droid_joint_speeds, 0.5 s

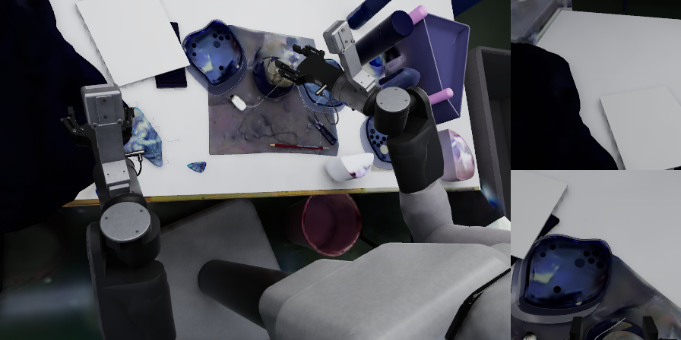R joints -5 24 -3 -120 9 58 14, 475 -202 158, 76 21 -62, 35 -93 11, 49. L joints 8 17 2 -126 -24 59 8, 467 215 185, 82 -12 -56, -14 -99 0, 70. Camera 261 277 849, 2 -40 -92, -38 -85 36

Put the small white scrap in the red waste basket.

[0.34, 0.47, -0.42, 0.22, -0.08, -0.20, 0.43, 0.31, 0.00, 0.00, 0.00, 0.00, 0.00, 0.00, 0.00, 0.00]
